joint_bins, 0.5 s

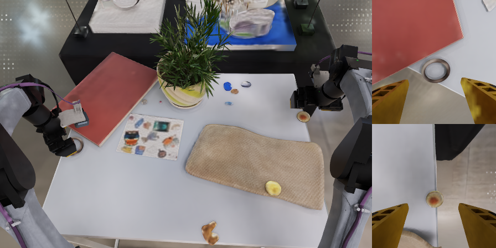R joints -13 143 129 -62 -5 -11, 531 -366 57, 26 4 -96, -2 -100 -4, 84. L joints 25 124 97 -62 4 80, 383 426 54, 5 -6 -100, -82 -57 -1, 93. Camera 47 -6 728, 51 6 -86, 6 -100 -4

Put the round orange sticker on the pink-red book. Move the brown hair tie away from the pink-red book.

128 128 129 127 128 128 230 128 128 129 128 128 128 255
